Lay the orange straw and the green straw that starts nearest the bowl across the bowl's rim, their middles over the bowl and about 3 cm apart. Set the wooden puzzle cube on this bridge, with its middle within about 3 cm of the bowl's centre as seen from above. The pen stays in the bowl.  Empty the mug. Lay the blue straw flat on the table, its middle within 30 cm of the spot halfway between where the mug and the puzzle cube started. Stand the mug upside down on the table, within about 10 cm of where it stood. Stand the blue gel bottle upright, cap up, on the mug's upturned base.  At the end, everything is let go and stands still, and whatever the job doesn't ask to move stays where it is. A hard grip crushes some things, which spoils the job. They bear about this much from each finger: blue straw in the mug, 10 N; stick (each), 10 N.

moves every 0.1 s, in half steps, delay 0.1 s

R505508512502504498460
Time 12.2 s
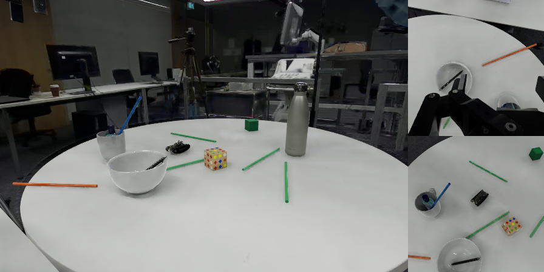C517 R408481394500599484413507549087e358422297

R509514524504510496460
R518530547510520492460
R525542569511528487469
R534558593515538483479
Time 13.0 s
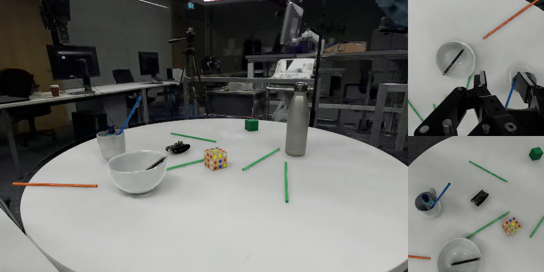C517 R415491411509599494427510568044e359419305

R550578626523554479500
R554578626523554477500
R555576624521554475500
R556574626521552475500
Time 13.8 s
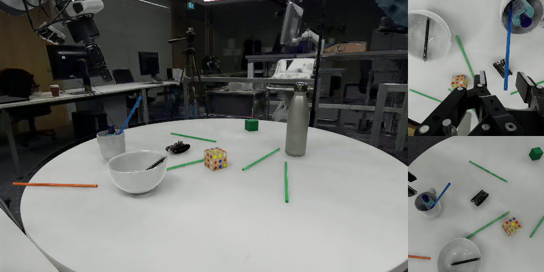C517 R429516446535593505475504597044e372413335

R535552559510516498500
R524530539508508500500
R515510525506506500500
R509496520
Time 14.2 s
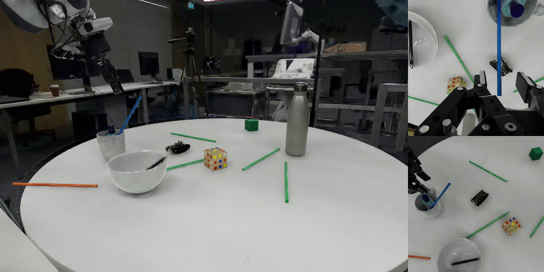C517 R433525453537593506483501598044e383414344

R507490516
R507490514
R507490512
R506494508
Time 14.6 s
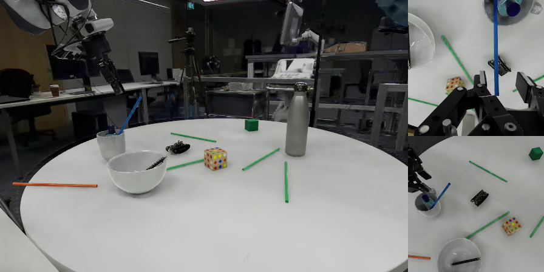C517 R433525454537593506483500599044e384414345

R504496506
R504500502
hold
hold
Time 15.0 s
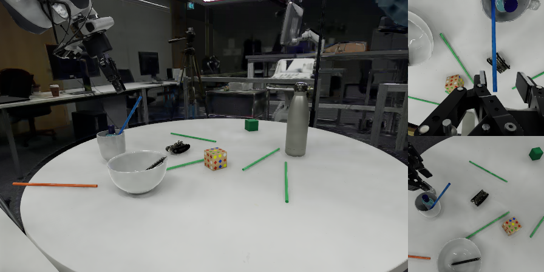C517 R434524455538592507484499599044e384414345

hold
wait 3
R502512502
R506524504
R514550505500498500500
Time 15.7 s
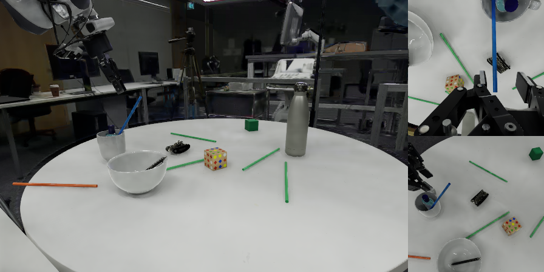C517 R434524455538592507484499599044e385414345

R522572507
R526584507
R528590505
R524576505
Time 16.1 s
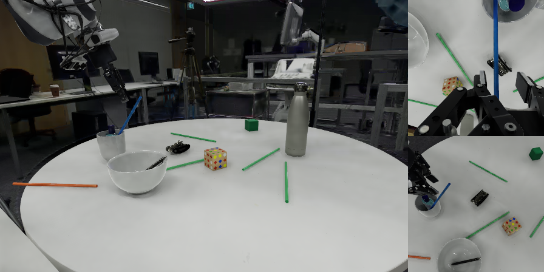C517 R438533455539592507483500599044e391416349

R520558505
R512532507
R508514506
R504504504
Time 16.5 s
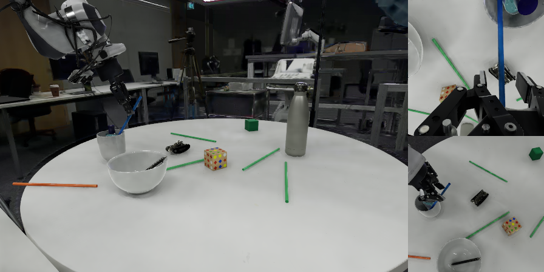C517 R440542456537592507483500599044e399418353

hold
hold
R502500498500498500464
R502500498500498500464
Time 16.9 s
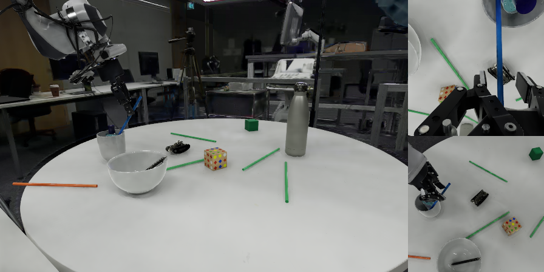C517 R441542456537592507483499599042e399419354

R500500498500498500468
R498500498498498500477
R496500498498498500487
R496500498
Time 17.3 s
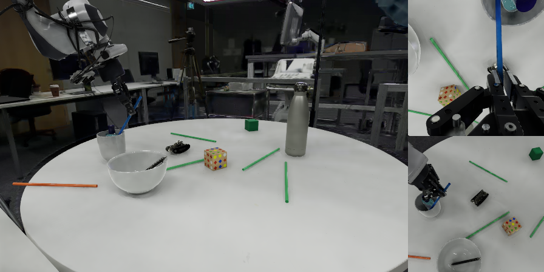C517 R441542456537592508483499599010e399419354

hold
hold
hold
hold
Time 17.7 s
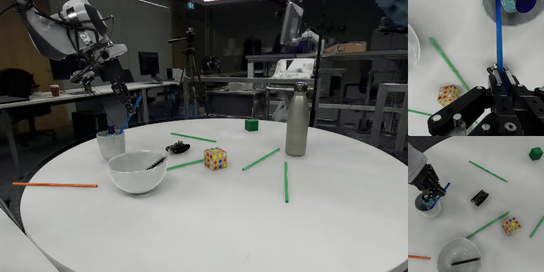C517 R441542457537592508483499598008e399419354

hold
hold
R500498496
R500498496
R500500496
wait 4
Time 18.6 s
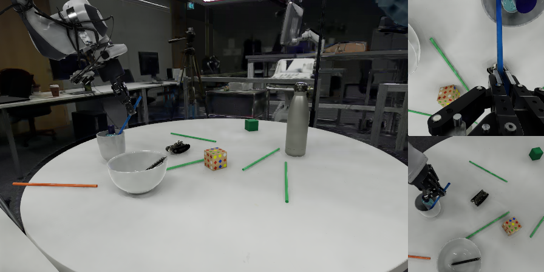C517 R441542456537593507482499598008e399419354

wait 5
R504484498
R506470498
R516438497
R524410499
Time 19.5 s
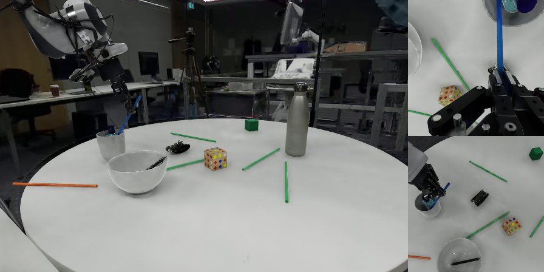C517 R441541456536593507483500599008e399419354

R534380501
R542360500
R538368500
R532382501
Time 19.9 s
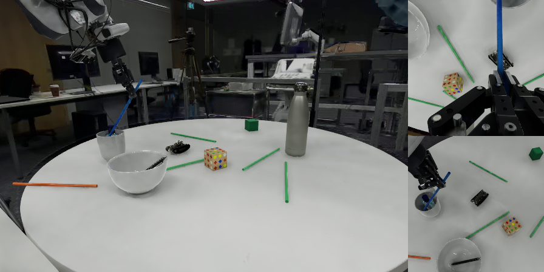C517 R443528456536593507483500599008e391416349

R524424497498496506500
R522460493495494514500
R525500487489488530500
R529528483484484545500
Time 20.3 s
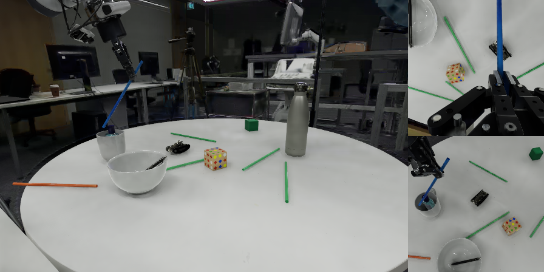C517 R445514454532595506481501598008e385414344

R533550479479480561500
R537564482477476575500
R539582486476472583500
R544594488474472589500
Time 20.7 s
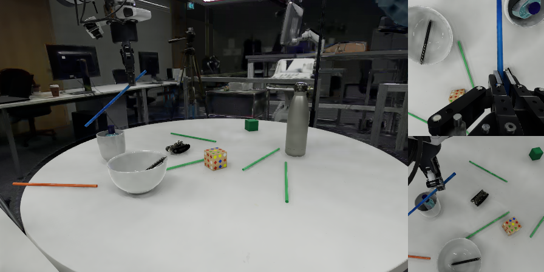C517 R445520446503600495470506595008e394416347

R544620494476474585500
R544642500477478579500
R540660508485484563500
R535668512488490549500
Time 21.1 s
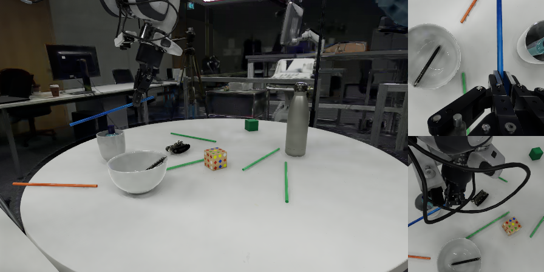C517 R448536440465591479454503589008e416427358

R531668515493494530500
R529664515495498514500
R531650515
R533642517
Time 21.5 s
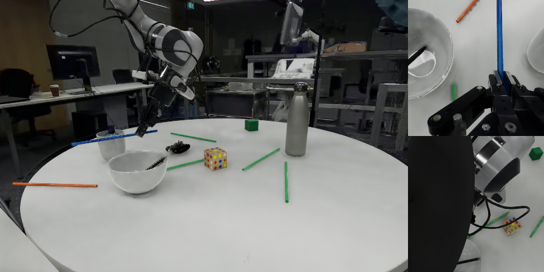C517 R448559440449582474451497587008e432443366

R533616517500500492500
R535596514502500492500
R537564514502500492500
R539542512502500492500
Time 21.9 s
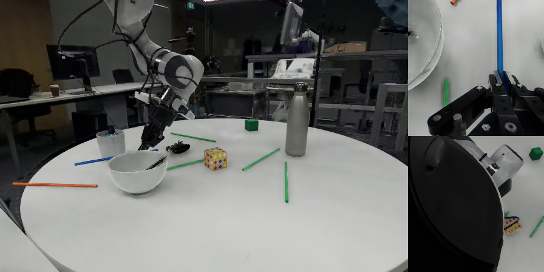C517 R447574440448581473451497587008e436451371

R538530510502500490500
R536524508500500490500
R534524506500500490500
R532524507500500490500
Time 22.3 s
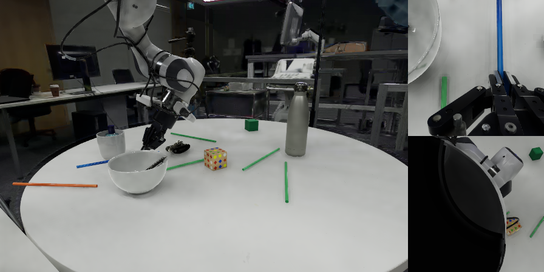C517 R448576441448581473450497587008e437453371

R526524507500502492500
R516518505
R508512504
R502504502
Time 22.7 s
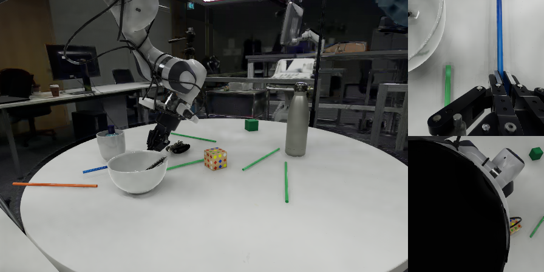C517 R452578442451583473450498586008e438454372

hold
R498496500
R498496500
R498496498
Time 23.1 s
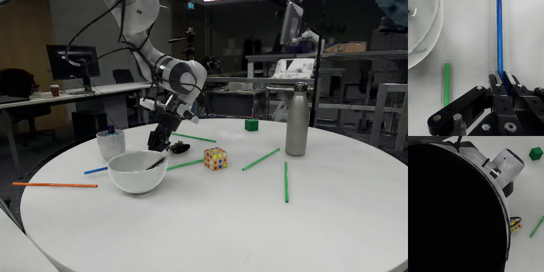C517 R452579442451583473451499587008e438455372

R498496498
R498496498
R498496498
R498496496
R498496496
R498496496
R498496496
R498496496
R498496496
R498498496
R498498496
R498502496
R498508496
R498512496
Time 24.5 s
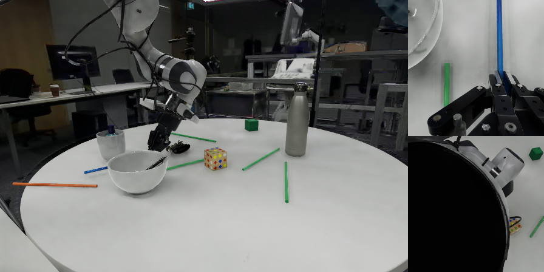C517 R452579442451583473451499587008e438455372

R500514498
R500518500
R502520500
R504524502
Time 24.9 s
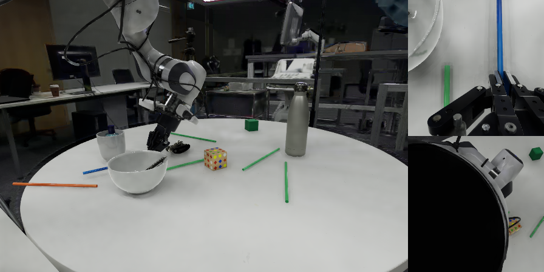C517 R451579442451583473451499587008e438455372

R504526502
R504528504
R504530504
R504532506
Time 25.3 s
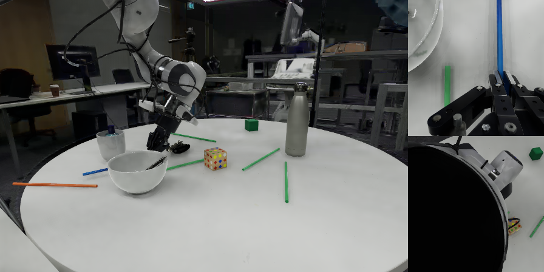C517 R451580441451583473451499587008e438455372

R504534506
R504534506
R504534506
R504528508
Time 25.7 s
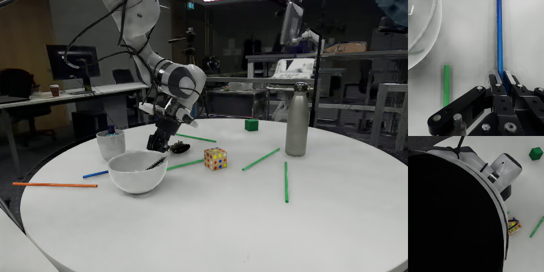C517 R451582441451583473451499587008e438456373

R500500500
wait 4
R500502500500500500522
R500500500500500500522
R500500500500500500519
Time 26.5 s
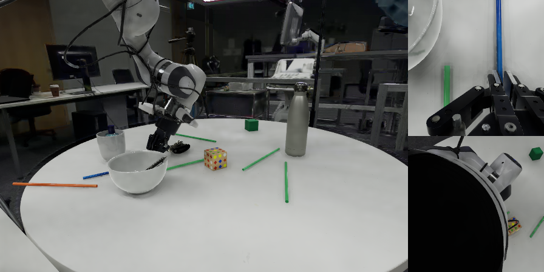C517 R451582441451583473451499587015e438456372

R500500500500500500510
hold
hold
hold
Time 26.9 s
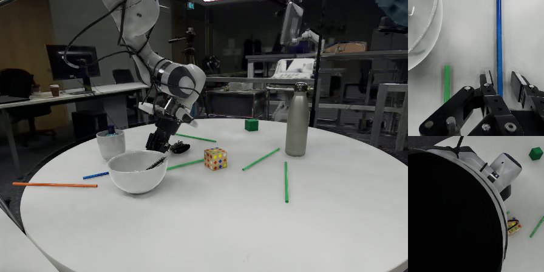C517 R451582441451583473451500587030e438456373

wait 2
R500490502
R500480502
R498456502
R498438500
R494404496
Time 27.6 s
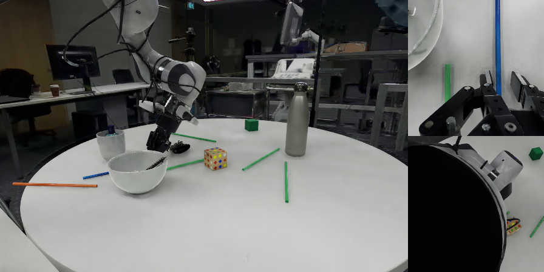C517 R452579442452584474451499587030e437454372

R492376492
R478356499502494500516
R464348504506490494516
R429368519517482481512
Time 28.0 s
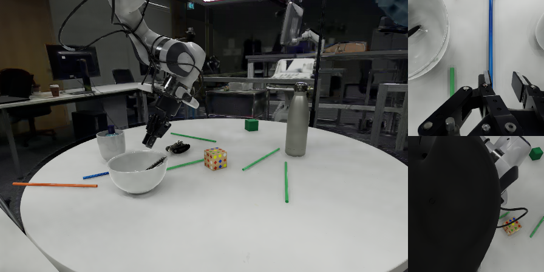C517 R452564444454585475451499587038e432446369

R401390528525474471500
R380424539532466459500
R368450542538462450500
R375466536536462450500
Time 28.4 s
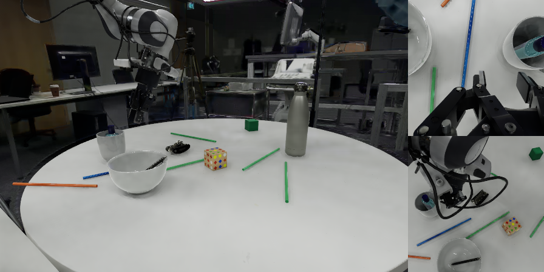C517 R442548451466592482443496582045e420432365

R393474527534466450500
R427480515526474461500
R450484510521482469500
R478490503511490479500
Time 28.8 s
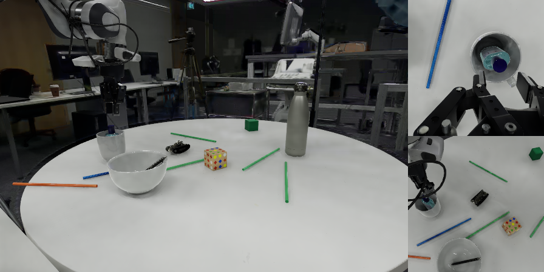C517 R421543459492600498427496568045e402421359

R496496502505496488500
R502498504502498494500
R504500506
R504500508
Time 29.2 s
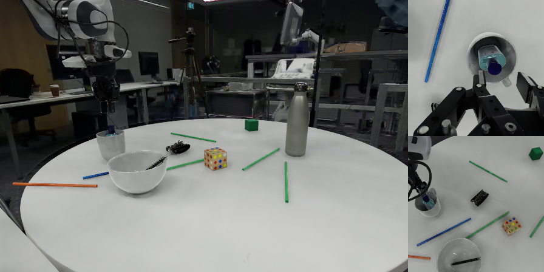C517 R419542458498600501425498566045e397419356

R504500508
R502500508
R500500508
R498500506
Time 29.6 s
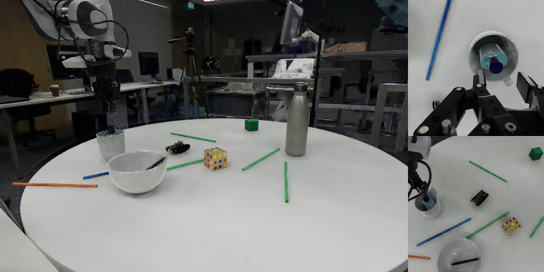C517 R420542458500600501424499565045e397419356

R500500506
R500502506
R500502506
R500502506
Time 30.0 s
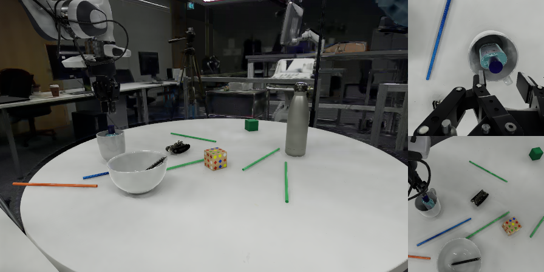C517 R420542459500600501424499565045e397419356

R498502506
R500502504
hold
hold
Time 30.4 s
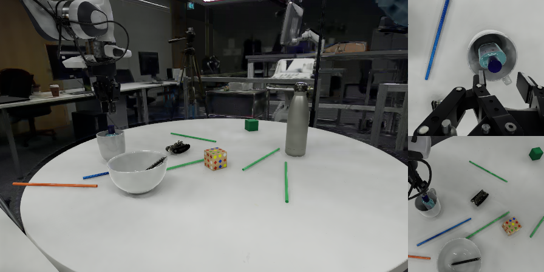C517 R420542459499600501424499565045e398419356

hold
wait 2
R500510498
R500520498
R500542498
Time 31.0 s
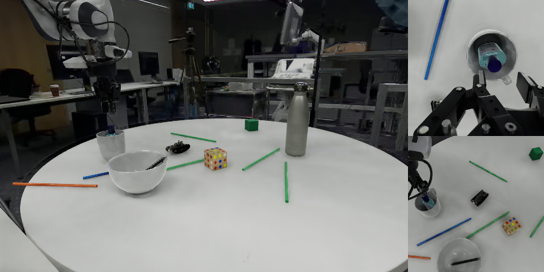C517 R420543459499600501424499565045e399420357

R500560500
R500570500
R500576498
R498564496
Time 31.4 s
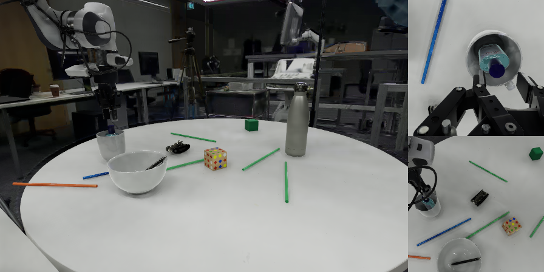C517 R420550460499600501424499565045e402422360

R496552494
R496532494
R496516494
R496506494
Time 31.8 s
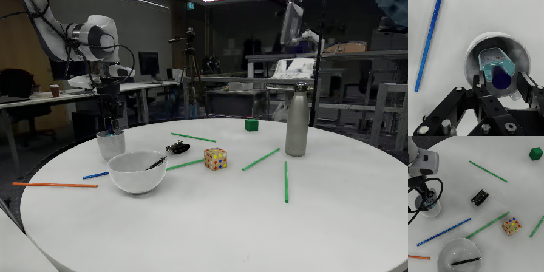C517 R420557460498600501424498565045e406425363

R498502494
R498502494
R498500492
R500500492
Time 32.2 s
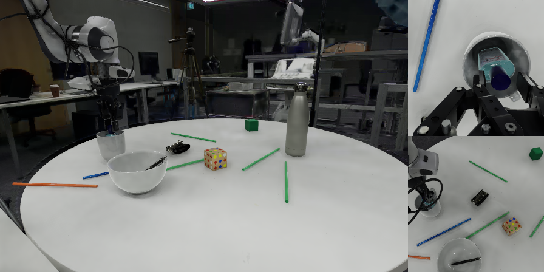C517 R420558460498600501424498565045e406425364

R502496492
R502494492
R502494494
R500494496
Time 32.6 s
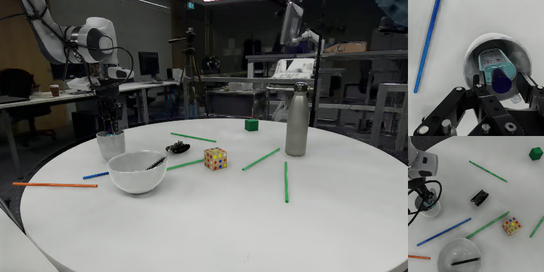C517 R420558459499600501424499565045e405425364

hold
hold
hold
hold
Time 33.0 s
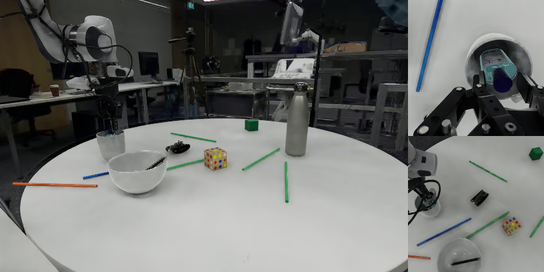C517 R420557459500600501424499565045e404424363

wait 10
R498502502500500500460
R498502502500500500460
R498502502500500500460
R500502502500500500467
